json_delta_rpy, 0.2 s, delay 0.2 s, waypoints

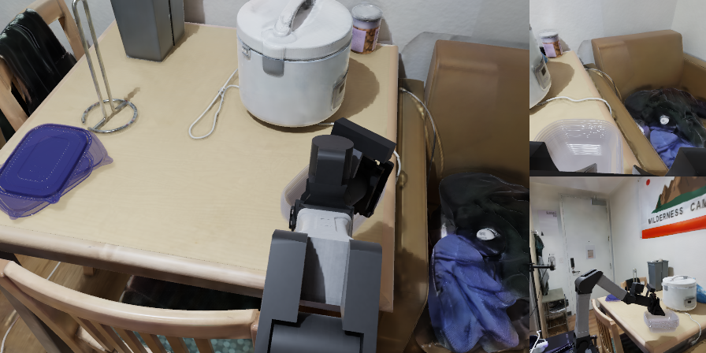R 480 -54 140, 85 -43 -31, -46 -89 -2, 38. Camera -116 8 753, 68 14 -72, 20 -98 0

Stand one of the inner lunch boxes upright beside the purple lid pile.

{"arm": {"position": {"x": -0.3, "y": -1.0, "z": -31.9}, "rotation": {"roll": -0.4, "pitch": 1.6, "yaw": 0.2}}}
